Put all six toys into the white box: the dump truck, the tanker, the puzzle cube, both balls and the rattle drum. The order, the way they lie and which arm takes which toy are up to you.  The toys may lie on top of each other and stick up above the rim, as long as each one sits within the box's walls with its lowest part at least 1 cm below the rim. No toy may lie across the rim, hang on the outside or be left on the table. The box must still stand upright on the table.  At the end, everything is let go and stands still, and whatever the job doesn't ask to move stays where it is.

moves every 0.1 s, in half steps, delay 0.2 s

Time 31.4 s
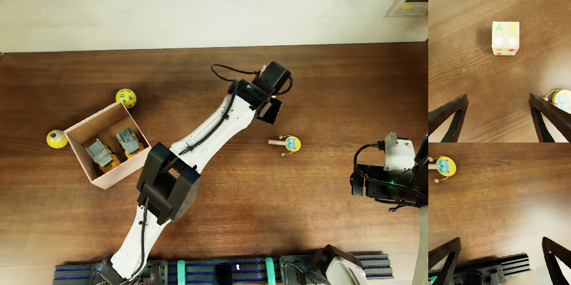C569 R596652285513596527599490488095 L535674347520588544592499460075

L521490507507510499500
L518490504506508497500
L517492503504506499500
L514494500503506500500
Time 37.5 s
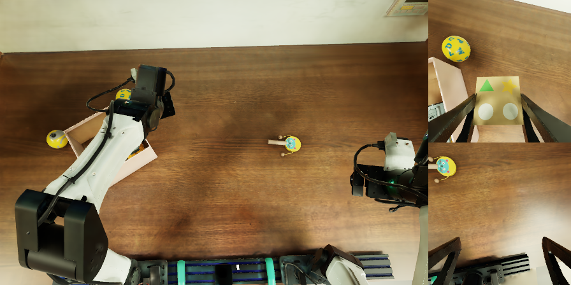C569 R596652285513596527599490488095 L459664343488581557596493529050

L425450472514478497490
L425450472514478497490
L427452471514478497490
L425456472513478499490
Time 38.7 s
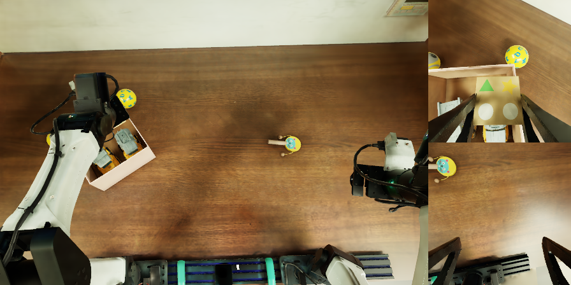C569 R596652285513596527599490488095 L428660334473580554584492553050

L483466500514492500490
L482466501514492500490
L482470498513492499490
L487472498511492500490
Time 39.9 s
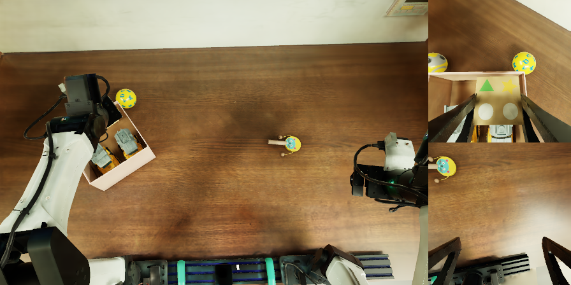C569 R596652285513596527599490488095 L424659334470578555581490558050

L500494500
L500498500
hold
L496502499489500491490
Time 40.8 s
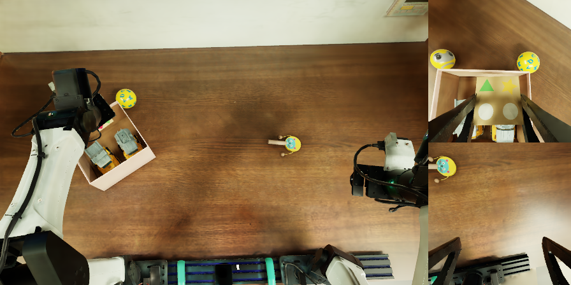C569 R596652285513596527599490488095 L421657332471581551578489561050

L503604506489502494490
L501610504487504493490
L503612500489504494490
L504612493489504494490
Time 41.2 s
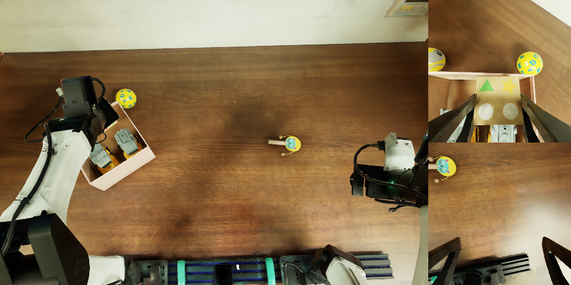C569 R596652285513596527599490488095 L421666334472580553578487561050

L509598489487504496490
L510584487487504496490
L509560492490504496514
L507544493490504496509
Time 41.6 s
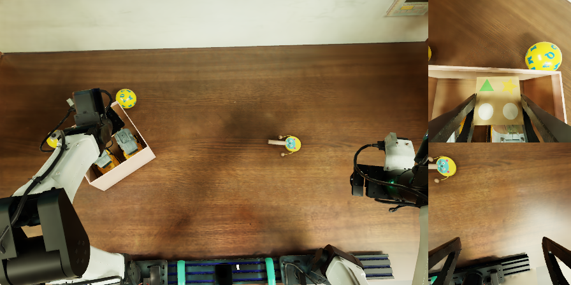C569 R596652285513596527599490488095 L420679335472581552578487562050

L509534494490504496507
L509534494490504496500
L509532494490504496500
L509534494490506496500
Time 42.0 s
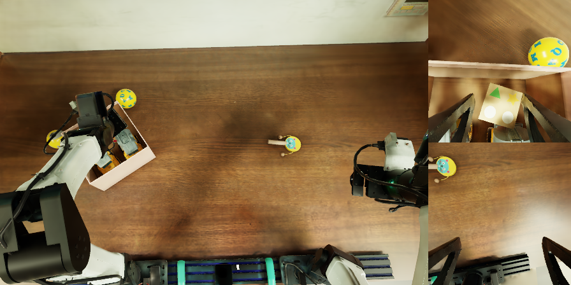C569 R596652285513596527599490488095 L420681334472581552578487562058

L509526494493504496500
L504478504496504499500
L500434511
L487400513496500496500
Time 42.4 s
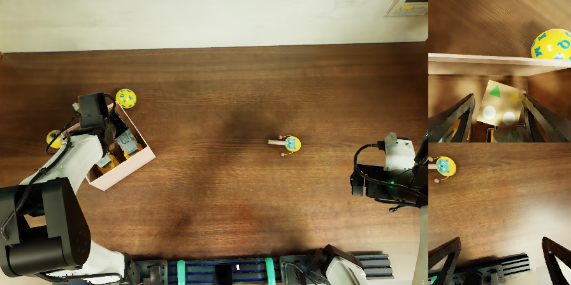C569 R596652285513596527599490488095 L421684334474583549578488561058

L473374518499498493500
L452384519502496490506
L438408516500496489506
L431434506494498489510
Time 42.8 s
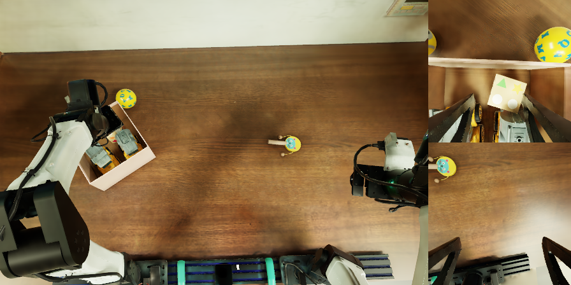C569 R596652285513596527599490488095 L419676331478590538577492564059

L431454503487498487507
L431470503486500486510
L429474505487500487507
L425480503487500487510
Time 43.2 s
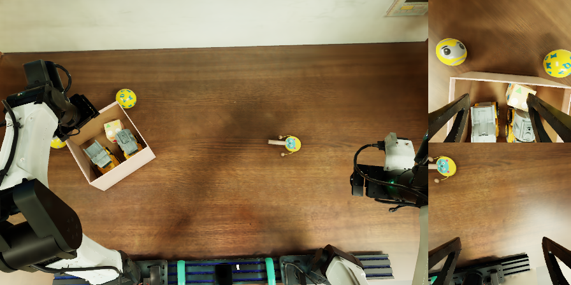C569 R596652285513596527599490488095 L406666330482594529572492569072

L425484501486500489507
L425494501486500489500
L426502502487500490500
L450500506494502494500
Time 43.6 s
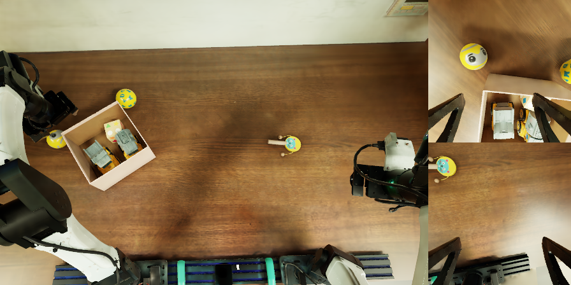C569 R596652285513596527599490488095 L393665327490598516569495572083

L459508504494502494500
L466508502494502494500
L465512504493502496500
L470512501494500497500
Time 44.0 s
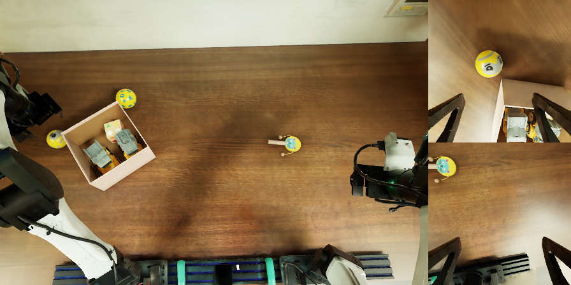C569 R596652285513596527599490488095 L384667327495599509568497573083

L479512504494500497500
L484510504496500499500
L487512504496500499500
L489512500
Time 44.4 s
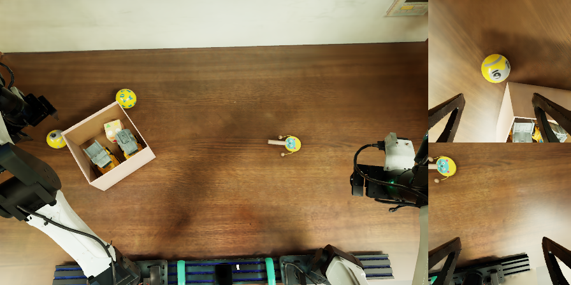C569 R596652285513596527599490488095 L380671326498600504567498574083

L487510501496500499500
L487508501496498499500
L487512501496498499500
L490508501
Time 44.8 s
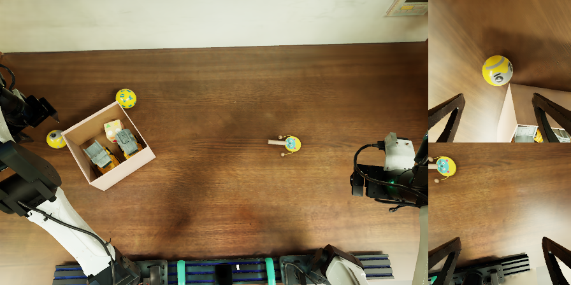C569 R596652285513596527599490488095 L379673326500600501567499574083

L491500503
L494494503
L494494503
L494494503
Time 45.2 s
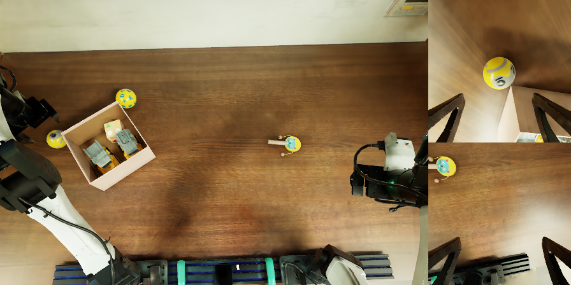C569 R596652285513596527599490488095 L378675326502600499567500575083

L496494501
L496496501
hold
hold
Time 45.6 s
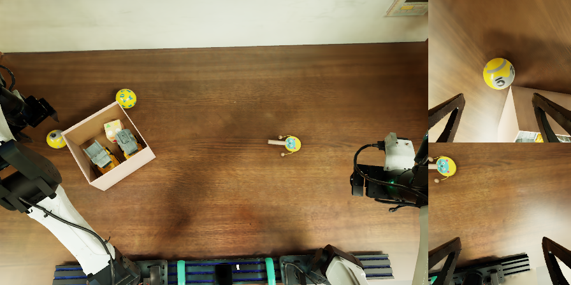C569 R596652285513596527599490488095 L378675326501600500567499575083

hold
hold
hold
hold
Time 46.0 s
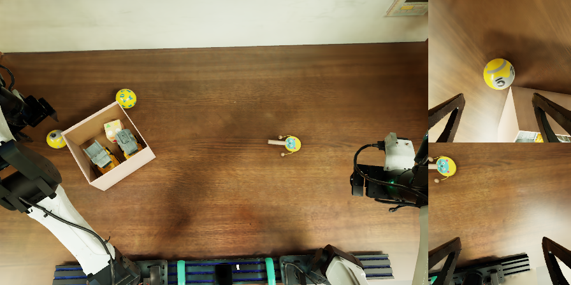C569 R596652285513596527599490488095 L378675326501600500567499575083

hold
L500522497500500500495
L503544494500500500495
L507568487
L509562486
L507544490
L504530493
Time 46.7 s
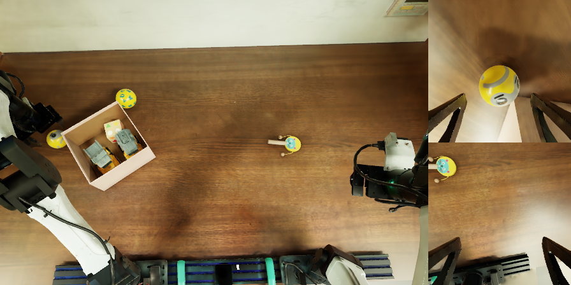C569 R596652285513596527599490488095 L378686326503600498566500575079

L503506494503500503460
L501486496504500504460
L500480497504500504460
L501478499504500504460
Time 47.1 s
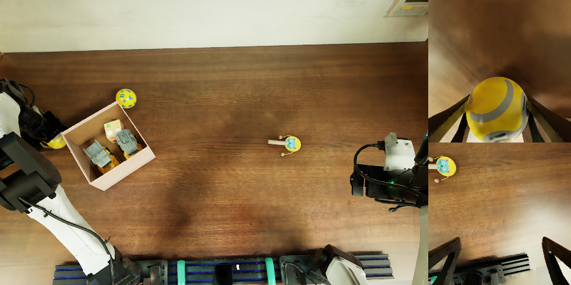C569 R596652285513596527599490488095 L379694325504600497566500575053

L500476497504500504460
L500478497504502504460
L494468506
L487462513
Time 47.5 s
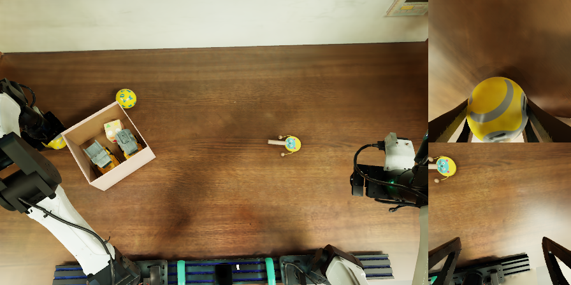C569 R596652285513596527599490488095 L379695324503600497566500575048

L483450517
L481446518
L493432513510504504490
L503420509515506507490
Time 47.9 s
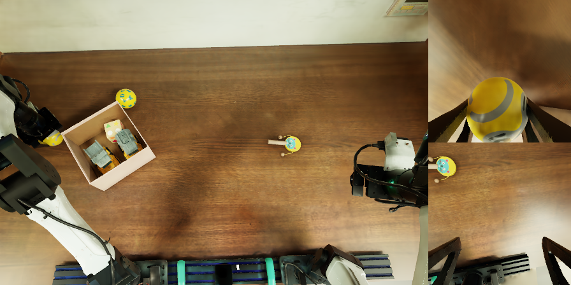C569 R596652285513596527599490488095 L378688326502600499566499575048

L534398509521508507490
L561372511527512507490
L578386511525514503490
L590414515523516500490
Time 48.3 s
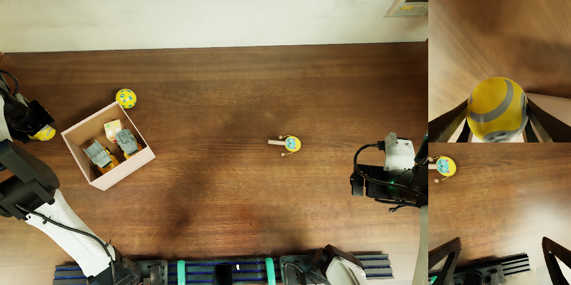C569 R596652285513596527599490488095 L379675325498600505567498574048

L596450512516516493490
L593468507511516489490
L595478503506514486490
L592480500504512484490
